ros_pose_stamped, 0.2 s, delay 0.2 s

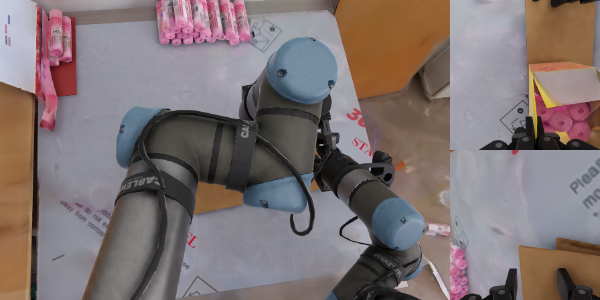R 568 -81 52, 69 19 -70, -70 -8 -71, 43. L 548 87 201, 15 3 -99, -97 -18 -15, 3. Camera 284 197 865, 32 -9 -94, -3 -100 9
right_pose: {position: {x: 0.5681, y: -0.0811, z: 0.0520}, orientation: {x: -0.702, y: 0.597, z: -0.219, w: 0.320}}
right_gripper: {position: 0.0428}
left_pose: {position: {x: 0.5484, y: 0.0871, z: 0.2005}, orientation: {x: -0.767, y: 0.637, z: -0.049, w: 0.059}}
left_gripper: {position: 0.0029}

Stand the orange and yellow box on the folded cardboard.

right_pose: {position: {x: 0.5681, y: -0.0812, z: 0.0517}, orientation: {x: -0.702, y: 0.597, z: -0.219, w: 0.320}}
right_gripper: {position: 0.0434}
left_pose: {position: {x: 0.5488, y: 0.0868, z: 0.1924}, orientation: {x: -0.768, y: 0.636, z: -0.047, w: 0.058}}
left_gripper: {position: 0.0000}
